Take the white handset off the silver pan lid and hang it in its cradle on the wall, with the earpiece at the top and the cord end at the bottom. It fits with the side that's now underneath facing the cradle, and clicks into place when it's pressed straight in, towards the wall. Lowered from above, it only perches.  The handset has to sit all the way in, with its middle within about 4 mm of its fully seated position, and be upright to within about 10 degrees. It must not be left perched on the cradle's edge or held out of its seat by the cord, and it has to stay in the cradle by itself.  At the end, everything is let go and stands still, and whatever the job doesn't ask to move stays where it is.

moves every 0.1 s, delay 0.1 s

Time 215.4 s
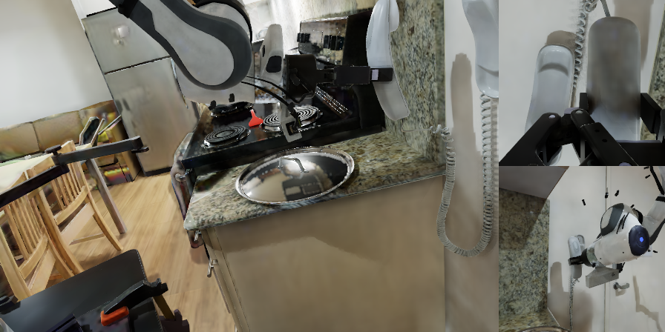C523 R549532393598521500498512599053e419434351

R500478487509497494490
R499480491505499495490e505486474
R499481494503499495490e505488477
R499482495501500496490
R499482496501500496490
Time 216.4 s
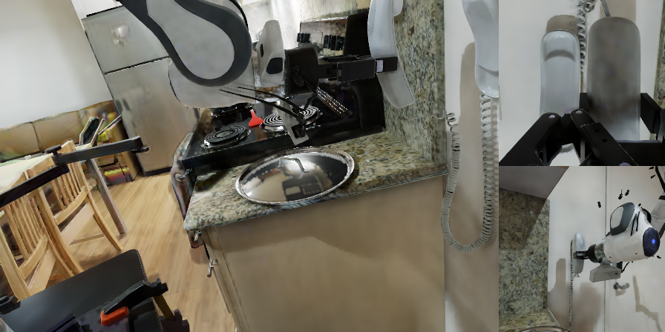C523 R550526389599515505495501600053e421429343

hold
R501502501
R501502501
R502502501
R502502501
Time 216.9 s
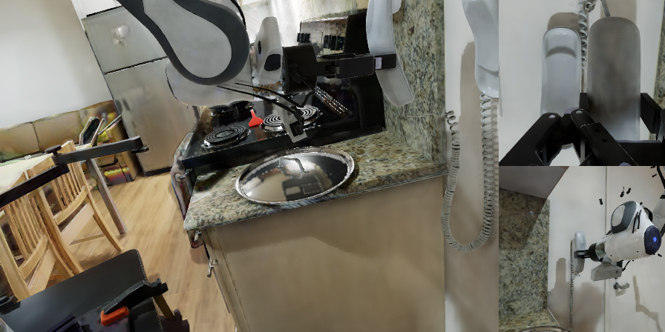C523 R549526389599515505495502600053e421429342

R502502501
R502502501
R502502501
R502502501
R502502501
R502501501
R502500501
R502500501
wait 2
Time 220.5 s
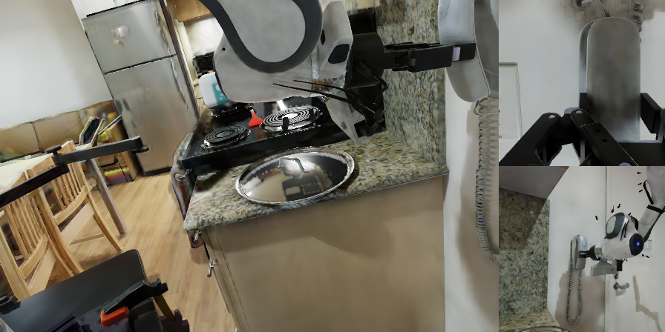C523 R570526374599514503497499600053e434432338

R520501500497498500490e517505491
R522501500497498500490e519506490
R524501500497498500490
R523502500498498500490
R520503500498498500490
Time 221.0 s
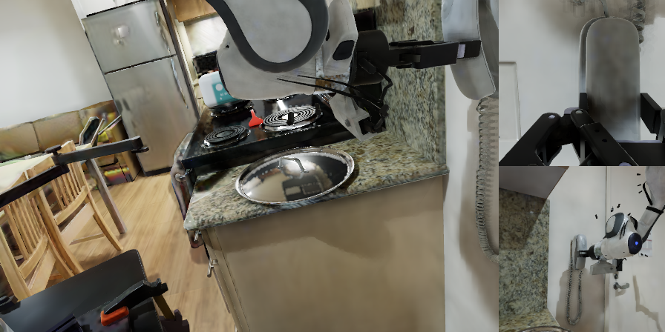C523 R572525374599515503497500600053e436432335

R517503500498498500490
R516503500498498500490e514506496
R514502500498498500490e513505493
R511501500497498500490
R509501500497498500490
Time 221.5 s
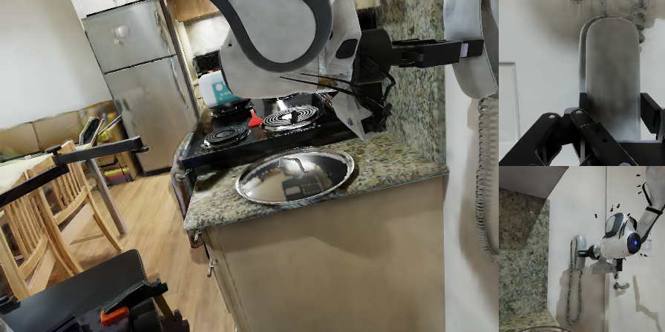C523 R572525374599515503497500600053e437432334

R507500500497498499490
R504499500497498499490
R503499500497498499490
R503499500497498499490e506500491
R503499500497498499490e506500491
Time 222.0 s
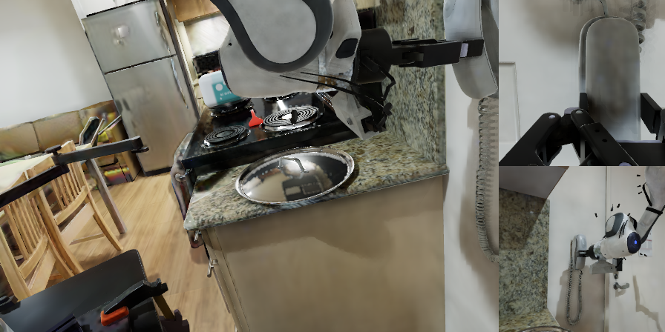C523 R572525374599515503497500600053e437432333

R503499500497498499490
R503499500497498499490
R503499500497498499490
R503499500497498499490
R503499500497498499490
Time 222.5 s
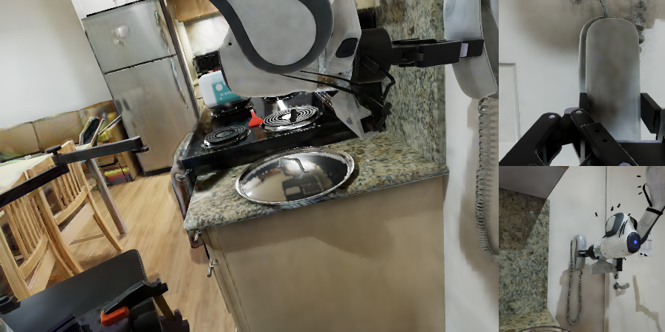C523 R572525374599516503497500600053e438431332

R503499500497498499490
R503499500497498499536
R503499500497498499536
R503499500497498499536
R502500501497497499527
R501501502497497499517
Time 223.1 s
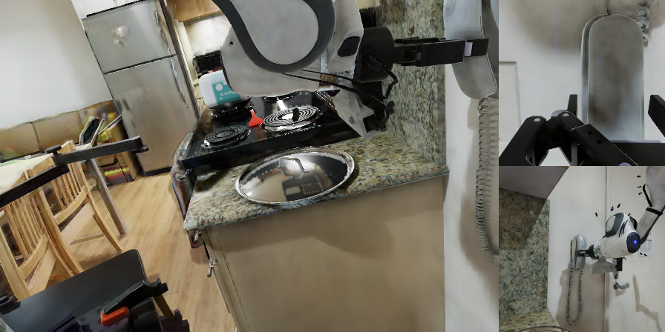C523 R573525374599515503497500600076e438431331

R500501502498498499508
hold
hold
hold
hold
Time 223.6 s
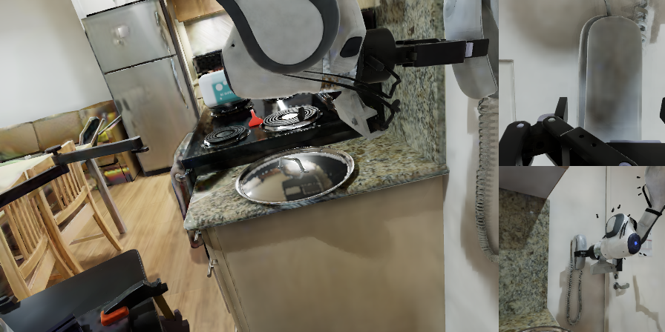C523 R573525374599515505494502600088e439432331

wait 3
R492500499
R484500499
R467500498
R451498498
R440495496
R434492494
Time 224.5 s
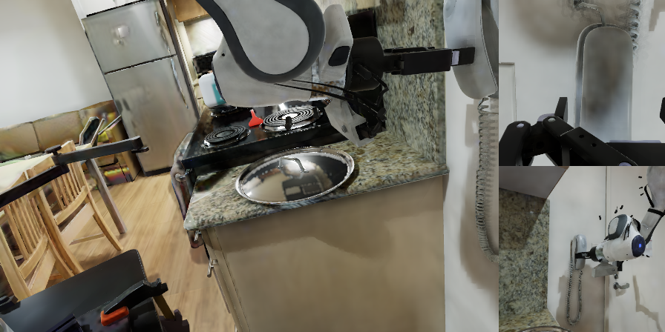C523 R567527375599514506493504600088e437430331

R439491491502502501500
R446491489502503501500
R459491489502503501500
R469492489501503501500
R479493490501503500500
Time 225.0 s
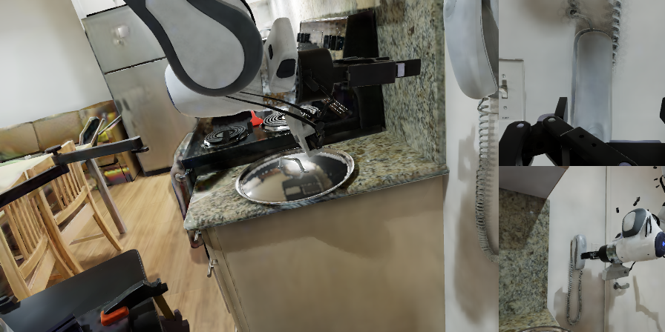C523 R551526376599514507492503600088e429425327

R486494491501503500500
R489495493501503500500
R491496494501503501500
R491496494501503501500
R491496494501503501500
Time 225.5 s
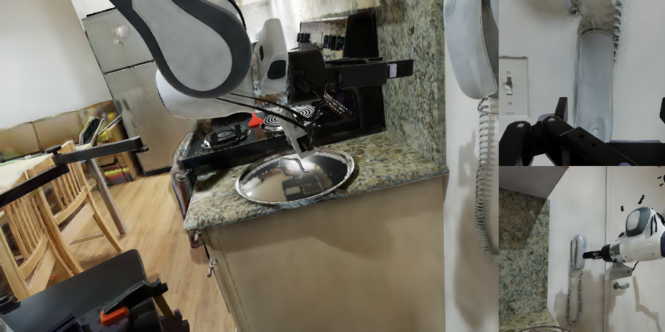C523 R549526375599514507492503600088e427424326

R492496495
R494496496
R497497497
R499499498
hold
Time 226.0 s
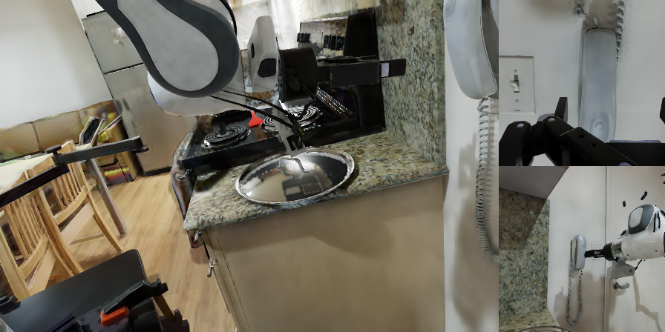C523 R546525373599515505495502600088e425423324

R502501500
R502501501
R502501501
R502501501
R502501501
R502501501
R502501502
R502501502
R502501502
R502501501
R502501501
R502502501
R502502501
R501502501
R501502501
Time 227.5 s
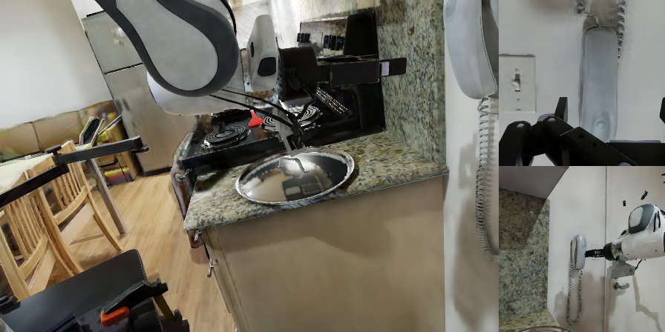C523 R547524373599515505495502600088e425423324

hold
hold
hold
hold
hold
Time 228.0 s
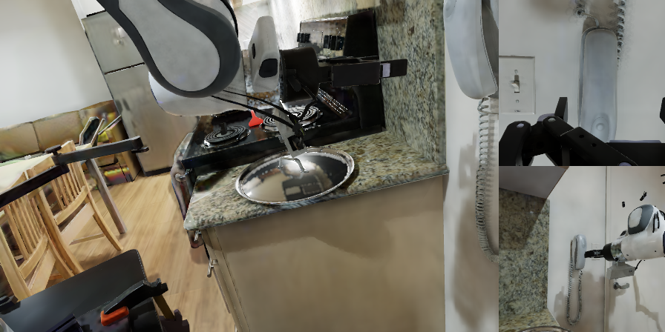C523 R547525373599515505495502600088e425423325

hold
hold
hold
hold
hold
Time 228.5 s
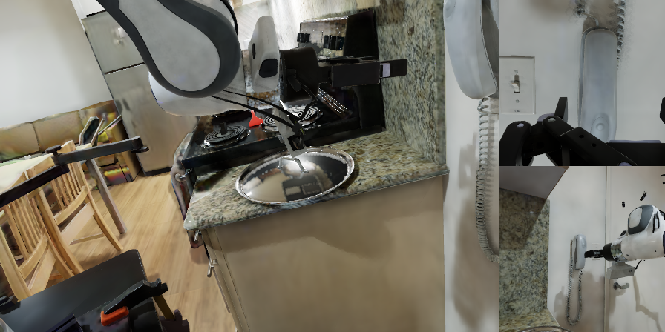C523 R547525373599515505495502600088e425423325

hold
hold
hold
hold
hold
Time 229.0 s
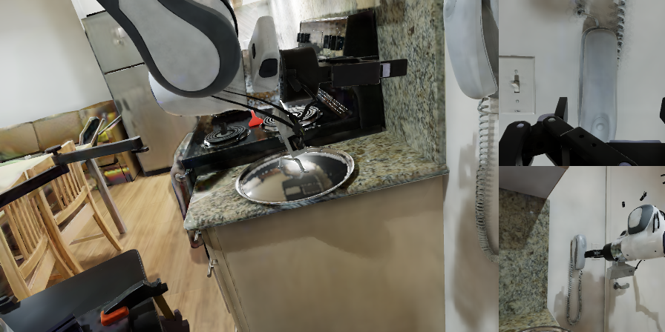C523 R547525373599515505495502600088e425423325

done
